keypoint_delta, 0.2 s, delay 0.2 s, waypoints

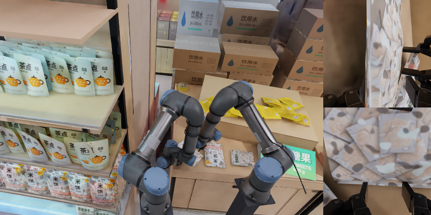R 349 1307 1074, -2 100 -2, -74 0 67, 49. L 261 1306 996, 66 48 57, 36 -87 32, 60. Camera 1165, 3 64 77, 100 -5 0

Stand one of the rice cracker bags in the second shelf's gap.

R501500501501500495495500501 L502499502498504499501496502
